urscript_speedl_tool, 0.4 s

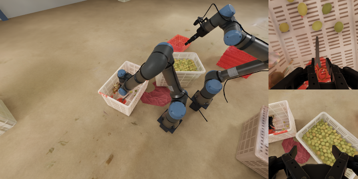R 460 495 876, -38 86 34, 69 2 73, 88. L -104 998 699, 4 100 -4, 74 -6 -67, 30. Camera 1096, 0 80 60, 100 0 0

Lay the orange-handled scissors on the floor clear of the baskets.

speedl(in_tool([0.000, 0.000, 0.000, 0.00, 0.00, 0.00]), a=5) # right
rq_move(0) # right
speedl(in_tool([0.001, -0.002, 0.023, 0.00, 0.00, 0.00]), a=5) # left
rq_move(168) # left
